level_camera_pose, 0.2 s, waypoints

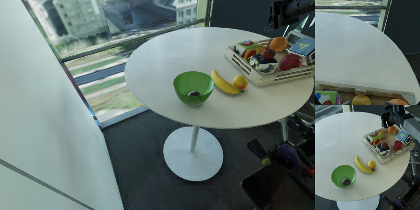R 510 317 757, -20 53 83, 96 -8 28, 59. Camera 457, -7 72 69, 100 9 0
R627579439480553583596492528059

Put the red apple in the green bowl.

R629569434492547588599498511060
